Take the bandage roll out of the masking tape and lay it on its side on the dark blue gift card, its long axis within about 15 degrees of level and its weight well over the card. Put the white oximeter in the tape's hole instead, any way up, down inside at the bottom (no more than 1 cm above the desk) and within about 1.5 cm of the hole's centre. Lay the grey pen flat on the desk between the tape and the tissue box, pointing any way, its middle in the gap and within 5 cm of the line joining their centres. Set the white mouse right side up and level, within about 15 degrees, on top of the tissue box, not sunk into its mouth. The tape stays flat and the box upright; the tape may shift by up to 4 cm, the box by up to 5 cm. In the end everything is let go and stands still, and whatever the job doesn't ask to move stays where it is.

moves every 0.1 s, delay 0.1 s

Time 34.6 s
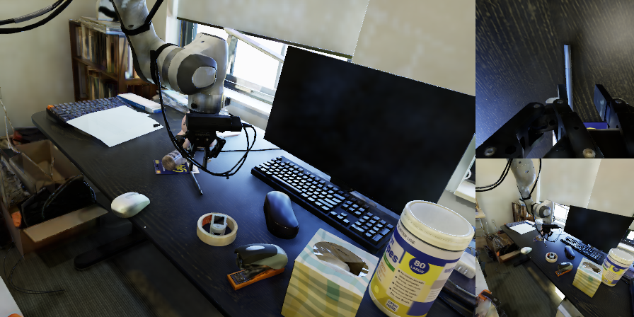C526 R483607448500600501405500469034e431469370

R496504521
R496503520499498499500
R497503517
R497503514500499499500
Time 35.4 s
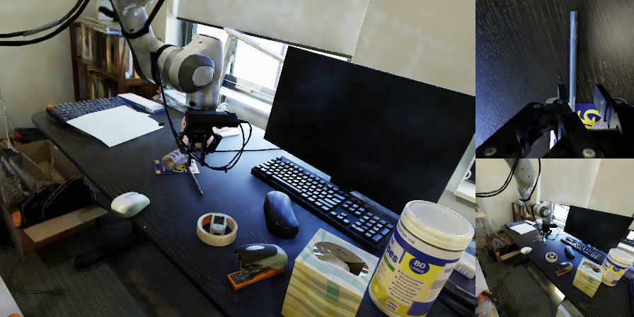C526 R481608457500600501407500464034e431473374

R499502507
R499502504
R500501502
hold
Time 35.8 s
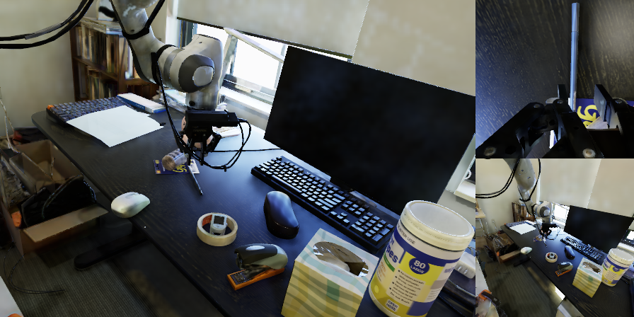C526 R481608458500600501407500464034e431474375

hold
hold
hold
hold
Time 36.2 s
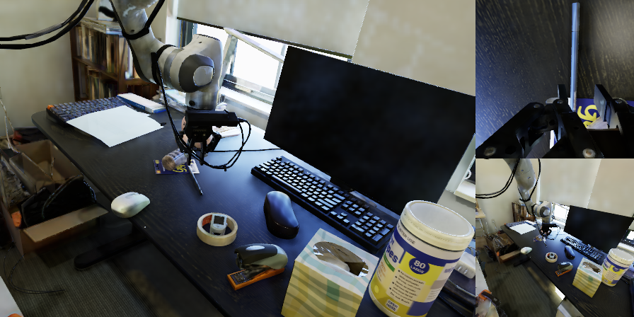C526 R481608458500600500407500464034e431474375

hold
hold
hold
hold
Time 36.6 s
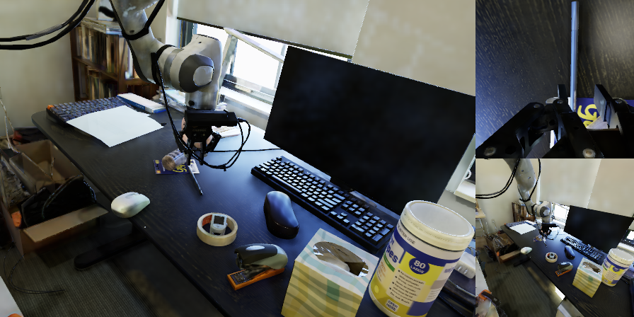C526 R481608458500600500407500464034e432474375

hold
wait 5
R502509496500498500500
R503516492500497500500
R503517492500497500500
